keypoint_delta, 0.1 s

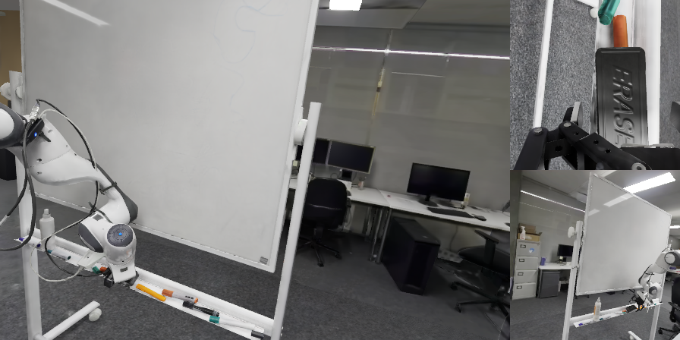R -441 655 867, -27 79 56, 22 -51 83, 88. Camera 685, 3 21 98, 99 -13 0

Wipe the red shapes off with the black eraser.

R502467479501499504499503496
